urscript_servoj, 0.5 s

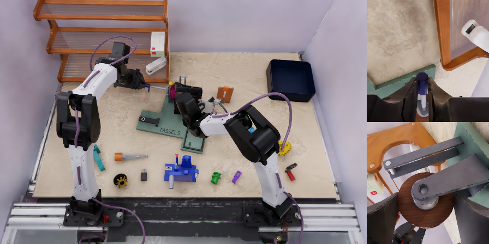R joints 42 124 69 30 35 111, 474 24 83, 93 6 -37, -38 8 -92, 70. L joints -9 123 101 -42 3 -87, 506 175 88, 41 -13 -90, 88 -19 43, 14. Camera -154 12 966, 48 -1 -88, 0 -100 1
servoj([0.7245, 2.1669, 1.1973, 0.5192, 0.6079, 1.9451]) # right
rq_move(57) # right
servoj([-0.1650, 2.1491, 1.7640, -0.7301, 0.0550, -1.5245]) # left
rq_move(217) # left

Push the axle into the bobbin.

rq_move(173) # right
servoj([-0.1654, 2.1520, 1.7742, -0.7439, 0.0637, -1.5293]) # left
rq_move(255) # left
